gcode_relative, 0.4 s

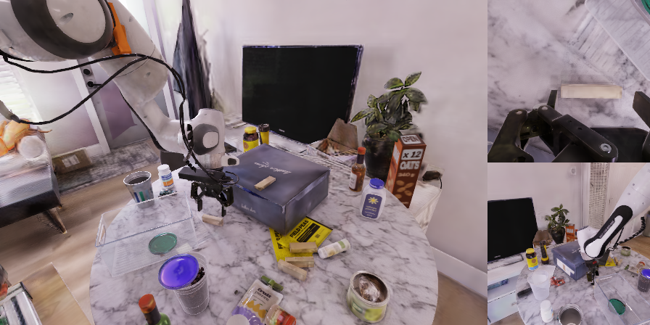R 555 98 39, -25 -8 -96, -30 95 0, 88. Camera 151 -423 575, 66 58 -47, 63 -77 -7

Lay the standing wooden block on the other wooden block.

G91 G1 X0.5 Y-0.4 Z-0.2 A0.0 B0.0 C0.0 S87.4
